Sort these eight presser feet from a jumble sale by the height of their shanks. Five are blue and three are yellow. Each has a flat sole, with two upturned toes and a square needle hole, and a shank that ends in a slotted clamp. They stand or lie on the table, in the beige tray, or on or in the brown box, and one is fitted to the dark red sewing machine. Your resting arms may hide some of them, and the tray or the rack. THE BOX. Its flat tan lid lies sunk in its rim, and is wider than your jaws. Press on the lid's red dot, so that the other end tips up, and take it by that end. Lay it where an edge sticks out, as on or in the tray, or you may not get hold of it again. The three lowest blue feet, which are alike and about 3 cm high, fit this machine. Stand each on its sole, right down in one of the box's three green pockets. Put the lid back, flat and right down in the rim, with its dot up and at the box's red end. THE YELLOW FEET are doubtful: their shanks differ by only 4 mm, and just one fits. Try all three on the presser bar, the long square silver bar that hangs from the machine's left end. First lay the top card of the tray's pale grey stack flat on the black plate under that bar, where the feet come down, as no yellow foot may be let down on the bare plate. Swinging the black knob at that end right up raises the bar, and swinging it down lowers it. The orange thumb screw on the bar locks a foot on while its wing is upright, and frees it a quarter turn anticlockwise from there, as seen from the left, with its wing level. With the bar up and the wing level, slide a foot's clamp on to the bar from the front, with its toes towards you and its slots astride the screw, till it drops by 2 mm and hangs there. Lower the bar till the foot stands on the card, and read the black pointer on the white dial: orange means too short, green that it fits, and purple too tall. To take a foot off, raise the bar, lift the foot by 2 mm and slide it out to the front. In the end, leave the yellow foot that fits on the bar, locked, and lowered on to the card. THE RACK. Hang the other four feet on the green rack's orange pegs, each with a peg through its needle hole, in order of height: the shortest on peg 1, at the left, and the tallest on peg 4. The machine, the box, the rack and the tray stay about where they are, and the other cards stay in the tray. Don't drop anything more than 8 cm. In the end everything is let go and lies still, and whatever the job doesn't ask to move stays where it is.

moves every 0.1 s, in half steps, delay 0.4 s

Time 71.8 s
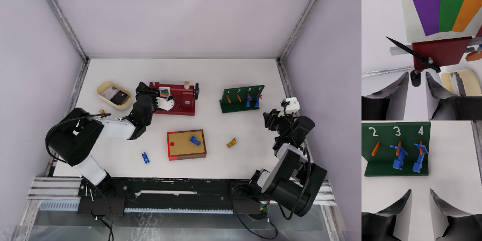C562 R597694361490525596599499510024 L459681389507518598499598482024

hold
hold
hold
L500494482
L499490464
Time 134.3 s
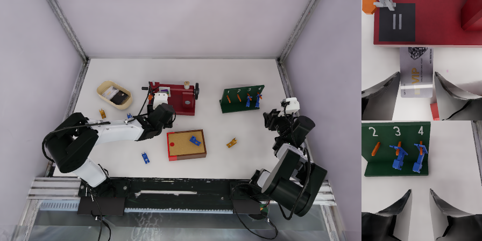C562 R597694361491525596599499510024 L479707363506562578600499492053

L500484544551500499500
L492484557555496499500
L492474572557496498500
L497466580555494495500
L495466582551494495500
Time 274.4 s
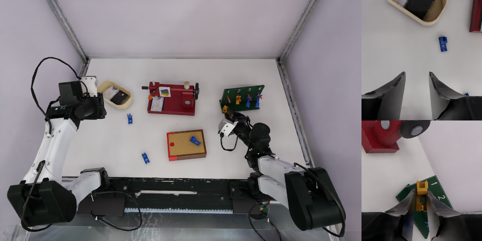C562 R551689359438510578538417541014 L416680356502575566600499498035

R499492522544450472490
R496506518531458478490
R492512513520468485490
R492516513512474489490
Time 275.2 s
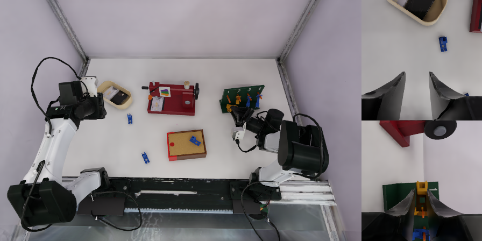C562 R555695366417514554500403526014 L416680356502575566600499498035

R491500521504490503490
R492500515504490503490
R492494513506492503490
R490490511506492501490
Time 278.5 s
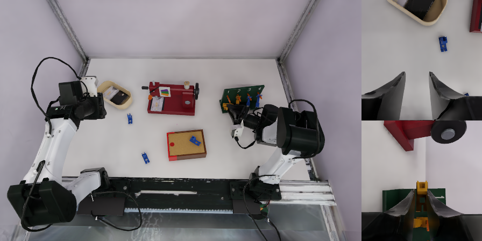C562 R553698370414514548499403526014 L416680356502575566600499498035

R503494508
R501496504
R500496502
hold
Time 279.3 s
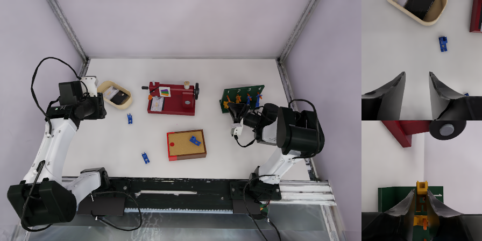C562 R553698372415514550498403524014 L416680356502575566600499498035

R500496502
R499498504
R499498504
R499500504
R499500504
R499504506
R499506506
R499508508
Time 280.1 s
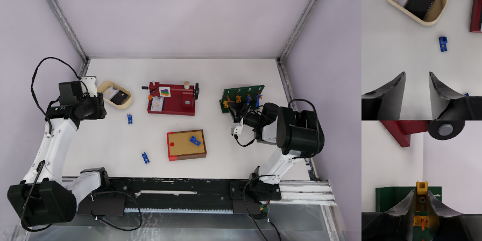C562 R553697373415514550498403523014 L416680356502575566600499498035

R499508510
R499508508
R501506506
R502506502
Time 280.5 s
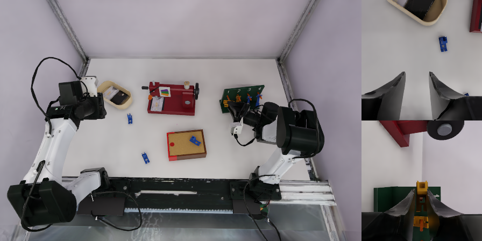C562 R553697373415514550498403523014 L416680356502575566600499498035

R502506502
R502506502
R502506502
R502506502
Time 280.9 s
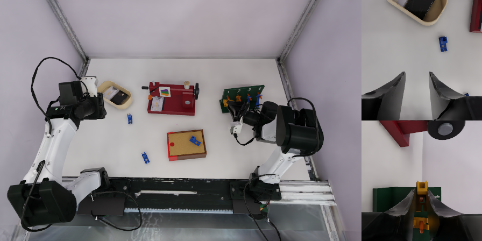C562 R553697374414514550498403523014 L416680356502575566600499498035

R502506500
R500504500
hold
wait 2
R499504506
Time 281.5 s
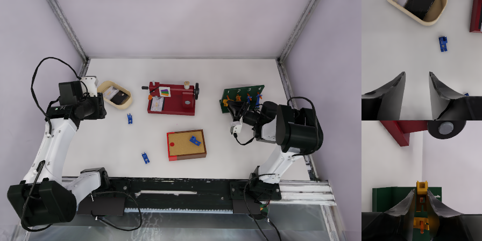C562 R553697374415514550498403523014 L416680356502575566600499498035

R498504512
R498506518
R497504520
R497504520
R495504520
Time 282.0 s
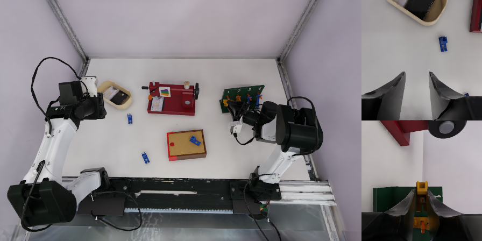C562 R553698375415514550498403524014 L416680356502575566600499498035

R496502514
R497500506
R500498502500500500514
R500500500500500500510
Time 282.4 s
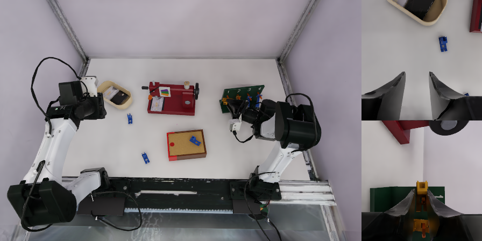C562 R553699378415514550498403524014 L416680356502575566600499498035

R500498500500500500509
hold
hold
hold
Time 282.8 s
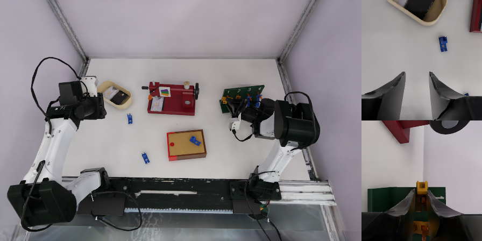C562 R552699379415514550498403524024 L416680356502575566600499498035

R515496490500502500500
R529492478500504500500
R539484465500510500500
R539482453500512500500
R529486447500510500500
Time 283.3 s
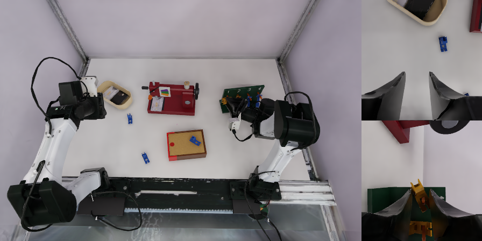C562 R552699379415514550498403524024 L416680356502575566600499498035

R518496456498506502500
R515500462496506501500
R511502465496506501500
R511500465496506501500
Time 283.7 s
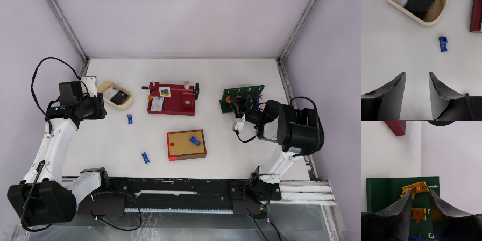C562 R558695376418513556499402522024 L416680356502575566600499498035

R511502467494506503500
R512504471494508503500
R512506471492508503500
R510508473492508503500
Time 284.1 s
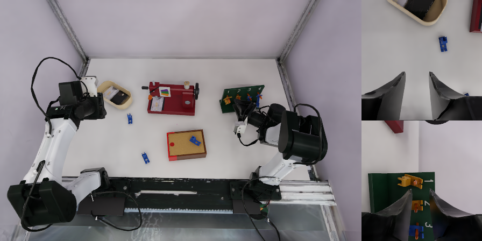C562 R560693372420513559499402521024 L416680356502575566600499498035

R511510479492508503500
R508516483492506503500
R506520485490506503500
R506518485492504503500
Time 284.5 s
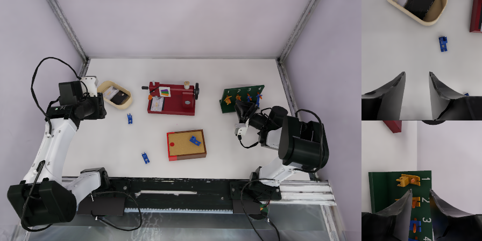C562 R561691370421512561500402519024 L416680356502575566600499498035

R506518487492504503500
R506514489494502503500
R503506494
R501504496
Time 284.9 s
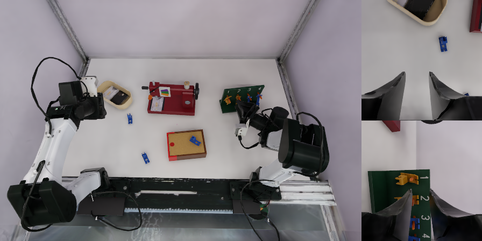C562 R561691369422512562501402520024 L416680356502575566600499498035

R499502496
R498502498
R498500498
hold
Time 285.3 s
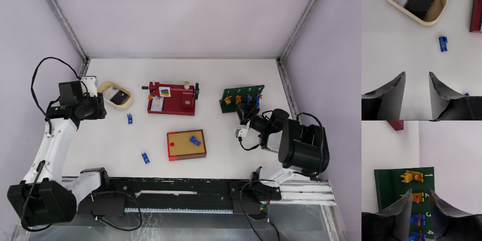C562 R562693368423513563502403523024 L416680356502575566600499498035

hold
hold
hold
hold
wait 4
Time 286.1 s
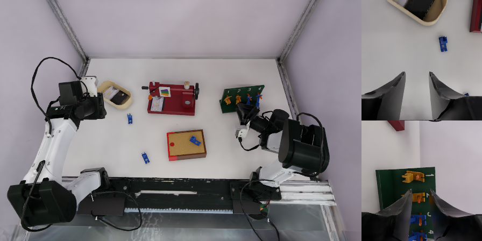C562 R562693368423513562502403523024 L416680356502575566600499498035

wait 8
L529500496498504502500
L556498489496510501500
L581500483492514501500
L594500476488514500500
L589500472486510502500
L558496478490502501500
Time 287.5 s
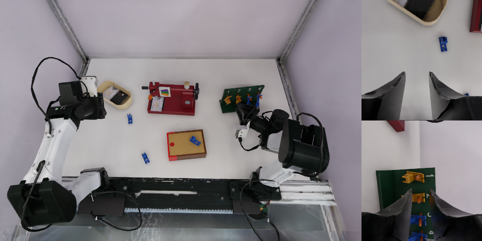C562 R562693368423513562502403523024 L418680356502575566600501496035

L555494481490500501500
L561494482490500501500
L579494480490506503500
L563492484492504501500
